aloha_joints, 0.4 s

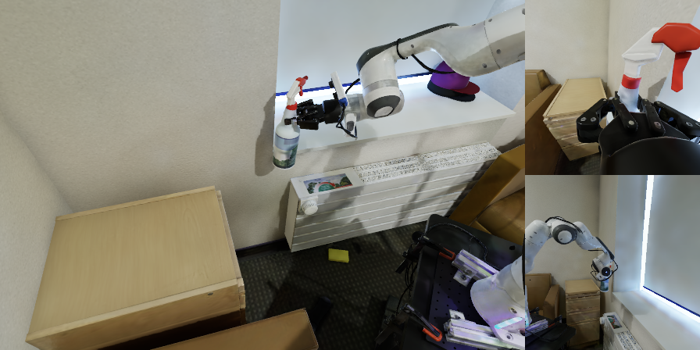R joints -67 39 46 -110 92 138 34, 714 -169 276, 85 51 -17, 51 -86 -1, 40. Camera 387 560 822, 35 -61 -71, -86 -51 1
[-1.173, 0.674, 0.798, -1.928, 1.600, 2.407, 0.599, 0.45]

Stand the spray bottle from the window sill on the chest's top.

[-1.091, 0.676, 0.813, -1.933, 1.620, 2.467, 0.578, 0.00]
